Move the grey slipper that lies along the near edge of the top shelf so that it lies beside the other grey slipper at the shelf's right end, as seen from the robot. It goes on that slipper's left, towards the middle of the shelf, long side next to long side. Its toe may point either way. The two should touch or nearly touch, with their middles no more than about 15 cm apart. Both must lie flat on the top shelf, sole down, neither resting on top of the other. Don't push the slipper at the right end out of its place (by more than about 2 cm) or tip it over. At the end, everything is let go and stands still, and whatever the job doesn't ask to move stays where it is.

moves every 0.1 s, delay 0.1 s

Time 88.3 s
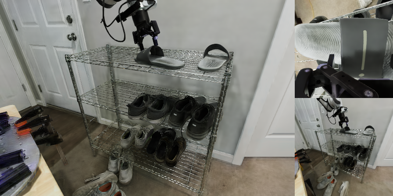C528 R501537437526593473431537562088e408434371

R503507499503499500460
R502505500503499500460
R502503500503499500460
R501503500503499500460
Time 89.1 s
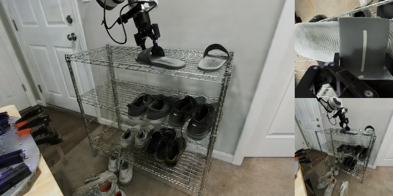C528 R502539437526593474431537562073e408435372

R497503499
R496503499
R496503499
R496495499
R496487499
R496474499
R496462499
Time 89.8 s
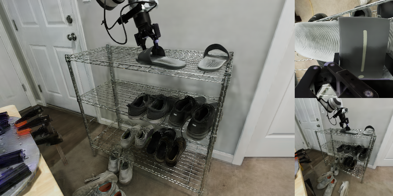C528 R503538437527593475431537563073e408434371

R495458499
R494459498
R493470497499499503490
R493480497498499503490
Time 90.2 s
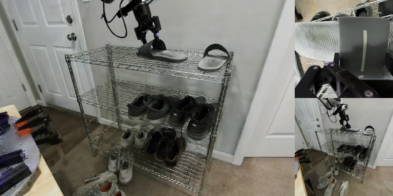C528 R503529438528593477432537563073e407432369

R493487498498499503490
R493490498498499503490
R493491499498499503490
R493491498498499503490
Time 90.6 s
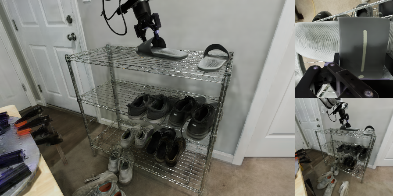C528 R503529437528593476431537563073e406431369

R494491499499500503490
R496492500
R498495501
R499498501
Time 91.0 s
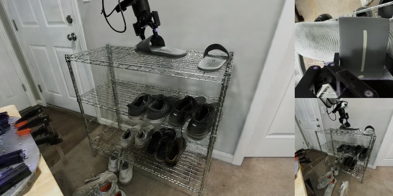C528 R502526437527593475430536562073e406431368

hold
R499502500
R500502500
R500502500
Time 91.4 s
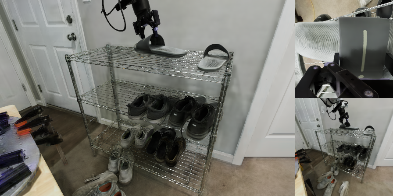C528 R501526437525594475430535562073e406431368

R500502500
R500502500
R500502500
R500502500
R500502500
R500502500
R500502500
R500502500
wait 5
R502498501500493499490
R503497502500487499490
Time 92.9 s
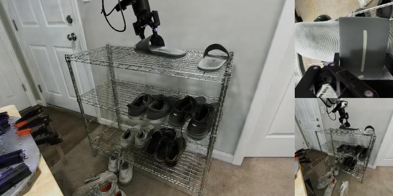C528 R501526437525594475430535562073e406431368

R506494502500477499490
R508491500500469498490
R511487497500464498490
R513485494500462497490
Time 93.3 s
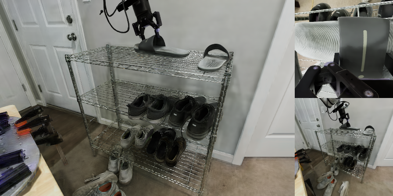C528 R503527439529594482418534546073e406430367

R514484492499462497490
R515485491499461497490
R517487491499461497490
R518489492499461497490
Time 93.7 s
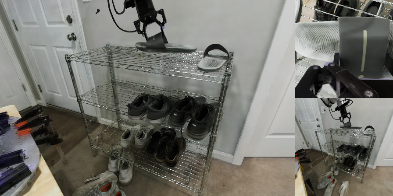C528 R510524439535594496407535509073e407427361

R519491493500462498490
R519493494501462498490
R521494494501462498490
R523495494501461498490
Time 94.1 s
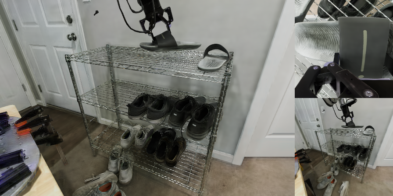C528 R516523437535593507409536478073e409426357

R524497494501461498490
R527500496501461498490
R529503498501462498490
R532506500502462498490
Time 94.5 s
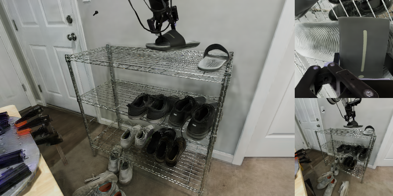C528 R523523433529593521427536442073e415427352

R536509502502462498490
R539512502502462498490
R538515502502470499490
R535516504502479500490
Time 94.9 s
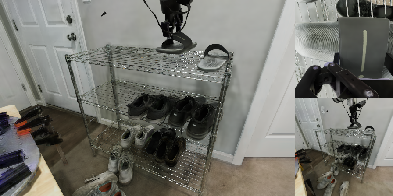C528 R531525430523593529450537422073e421431348

R529519504502488500490
R523521505502493500490
R517520505502496501490
R515518504502497501490
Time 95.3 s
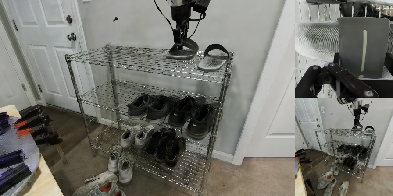C528 R538532428519593532460537416073e429437347

R513513504
R511510504
R509508505
R508507506
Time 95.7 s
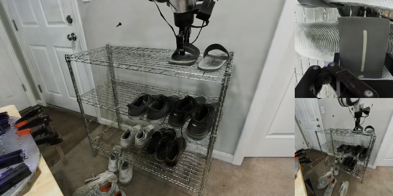C528 R540537428517593533461537416073e432441347

R507504506
R507502506
R506502505
R505502505
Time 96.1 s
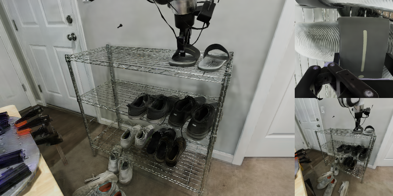C528 R541538428517593533461537416073e433442348

R505502505
R505502505
R505502505
R504502504
R503501503
hold
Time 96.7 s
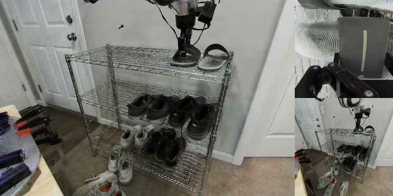C528 R542538429517592534462538416073e434443348

hold
hold
hold
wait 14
R499500499499500500515
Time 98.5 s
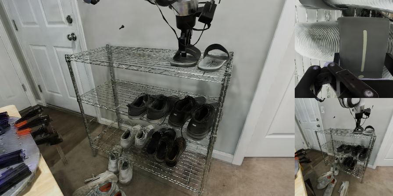C528 R542538430517592535462539416073e434444348

R499500499499500499515
R499500498499500500515
R499500498499500500510
R500500497
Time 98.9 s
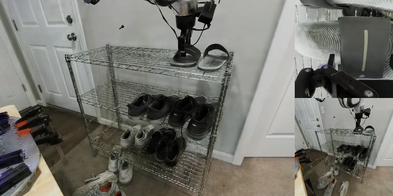C528 R542538430517592535462539416087e434444348

R500500497
R500500497
R499500497
R499500498
R499500498
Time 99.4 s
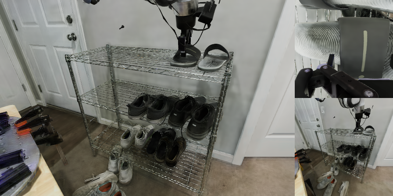C528 R542538430518592534462539416088e434443348

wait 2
R497491496
R495483493
R491467487
R488455481
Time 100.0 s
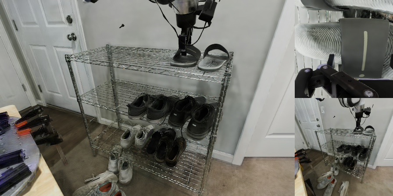C528 R543535429518592534462539416088e432441347

R485447477
R482444475
R483461482
R485479490
